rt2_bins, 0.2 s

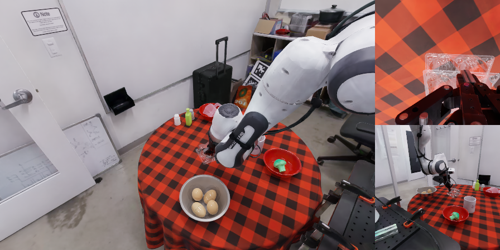R 672 23 75, 29 -13 -95, 37 93 -1, 0. Camera 282 508 760, 59 -51 -63, -69 -72 -7

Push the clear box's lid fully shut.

0 127 129 124 128 128 128 255
